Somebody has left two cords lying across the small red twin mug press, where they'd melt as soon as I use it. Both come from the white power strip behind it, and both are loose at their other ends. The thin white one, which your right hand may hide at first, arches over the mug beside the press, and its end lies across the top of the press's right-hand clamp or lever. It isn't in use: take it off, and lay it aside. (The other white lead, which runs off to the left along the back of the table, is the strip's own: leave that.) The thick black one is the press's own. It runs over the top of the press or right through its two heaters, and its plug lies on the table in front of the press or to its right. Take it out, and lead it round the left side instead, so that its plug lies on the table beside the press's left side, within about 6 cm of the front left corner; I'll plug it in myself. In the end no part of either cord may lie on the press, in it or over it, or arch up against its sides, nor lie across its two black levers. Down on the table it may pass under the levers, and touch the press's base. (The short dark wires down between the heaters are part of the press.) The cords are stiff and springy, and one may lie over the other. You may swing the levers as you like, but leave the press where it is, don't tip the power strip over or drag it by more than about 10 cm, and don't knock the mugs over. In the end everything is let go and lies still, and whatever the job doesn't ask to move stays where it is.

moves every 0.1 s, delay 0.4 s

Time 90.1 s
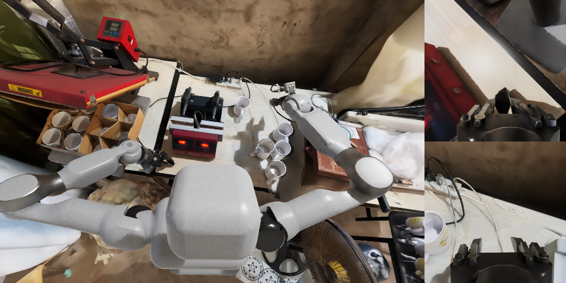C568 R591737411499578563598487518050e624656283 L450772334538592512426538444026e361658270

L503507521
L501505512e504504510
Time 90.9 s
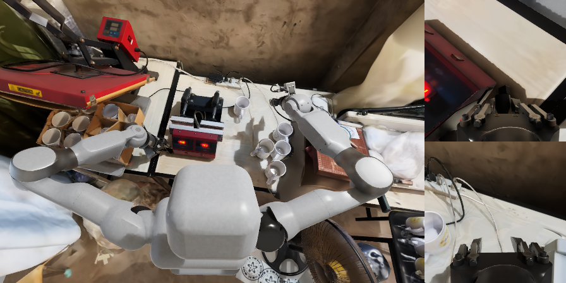C568 R591737411499578563598487518050e624656283 L447776351530594513418533454026e370651288

L500500501500500500505
L501500499
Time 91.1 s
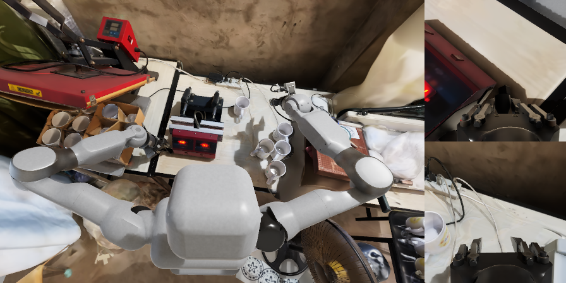C568 R591737411499578563598487518050e624656283 L447776351530594513418533453026e370651288

hold
hold
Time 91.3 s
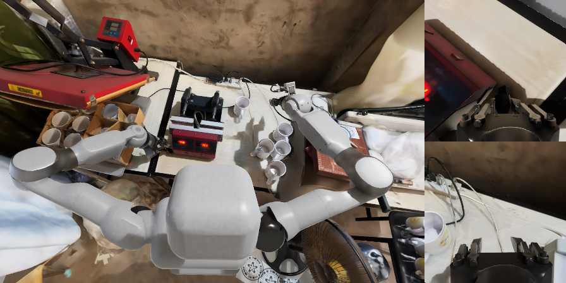C568 R591737411499578563598487518050e624656283 L446776351530594513418533453033e370651288

L498491498
L495482497
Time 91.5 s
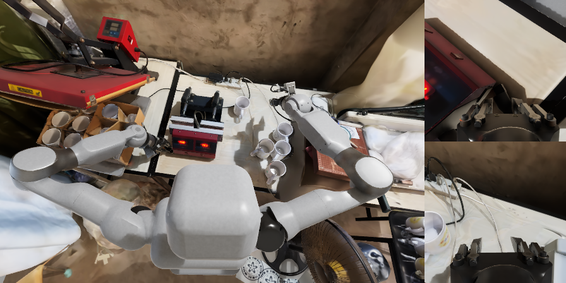C568 R591737411499578563598487518050e624656283 L446776351530594513418533453033e370651288

L492466492500500499507
L491454486500500499507
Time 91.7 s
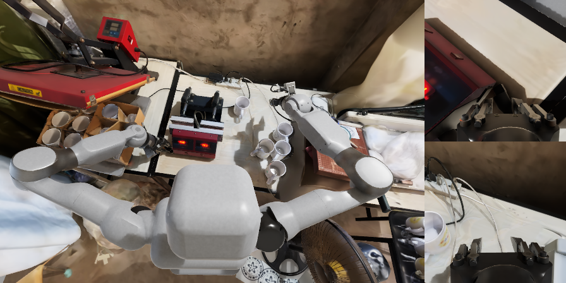C568 R591737411499578563598487518050e624656283 L446776351530594513418533453033e370651288

L494448482501500499509
L497448478502500499505e480522450
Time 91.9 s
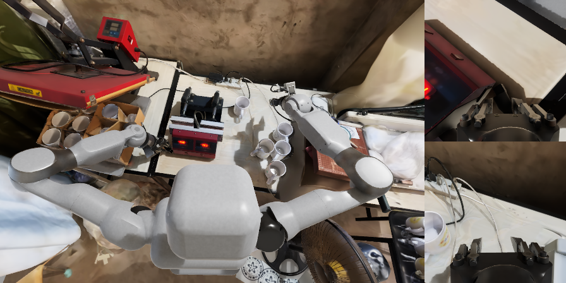C568 R591737411499578563598487518050e624656283 L445773350530595513418532454033e368651285

L500460482e485525462
L503470488
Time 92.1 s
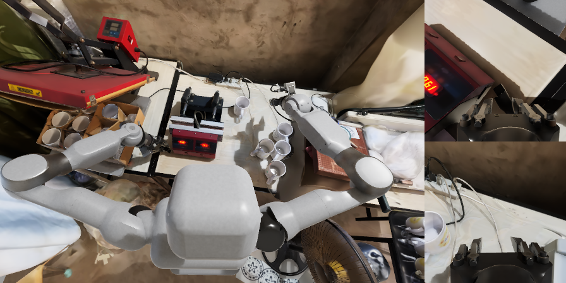C568 R591737411499578563598487518050e624656283 L443767348530595512418532453036e366651279

L502485494
L502494499
